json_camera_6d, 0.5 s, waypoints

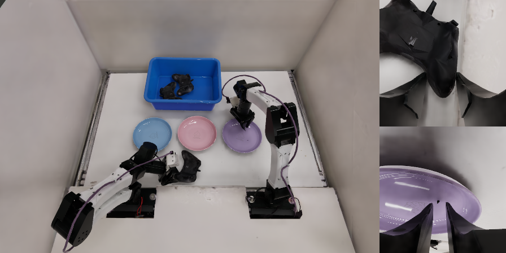R 279 -5 1074, 3 52 85, 85 -46 25, 18. L -59 221 943, 88 24 40, 9 75 -66, 45. Camera 967, -1 -49 -87
{"right": {"position": [0.279, -0.005, 1.074], "rotation": [-0.518, -0.723, 0.458, 0.855, -0.456, 0.247], "gripper": 0.018}, "left": {"position": [-0.059, 0.221, 0.943], "rotation": [0.461, -0.620, -0.635, 0.093, 0.746, -0.660], "gripper": 0.045}}

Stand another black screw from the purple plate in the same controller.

{"right": {"position": [0.281, 0.004, 1.082], "rotation": [-0.527, -0.713, 0.463, 0.849, -0.463, 0.254], "gripper": 0.017}, "left": {"position": [-0.058, 0.220, 0.942], "rotation": [0.463, -0.622, -0.632, 0.095, 0.743, -0.662], "gripper": 0.042}}
